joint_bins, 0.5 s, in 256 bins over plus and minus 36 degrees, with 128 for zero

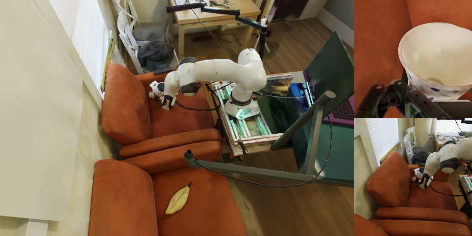R joints -9 91 -27 -83 21 191 -16, 517 -429 30, 18 -52 -84, 19 85 -49, 75. Camera 470 644 1278, -7 -54 -84, -99 14 0

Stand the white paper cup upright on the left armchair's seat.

139 101 123 106 124 104 121 215
